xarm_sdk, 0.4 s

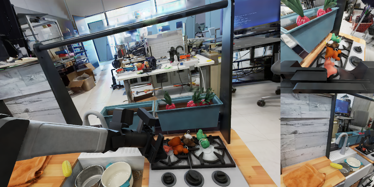R 599 -275 158, 46 -71 -53, -83 -55 1, 74. Camera 203 -352 573, 90 23 -38, 16 -97 -20
arm.set_servo_cartesian([599.2, -274.6, 157.7, 179.4, -57.9, -56.1])
arm.set_gripper_position(850)

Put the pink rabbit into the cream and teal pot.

arm.set_servo_cartesian([597.3, -273.8, 154.0, 178.7, -58.0, -55.5])
arm.set_gripper_position(393)
